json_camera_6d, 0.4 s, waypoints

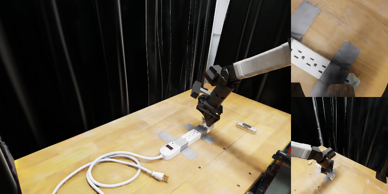R 278 107 817, -35 71 61, 31 -53 79, 39. Camera 543, 1 -88 -47
{"arm": {"position": [0.278, 0.107, 0.817], "rotation": [-0.882, -0.469, 0.037, 0.315, -0.529, 0.788], "gripper": 0.039}}

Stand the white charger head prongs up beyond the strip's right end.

{"arm": {"position": [0.247, 0.052, 0.867], "rotation": [-0.561, -0.809, -0.178, 0.443, -0.474, 0.761], "gripper": 0.000}}
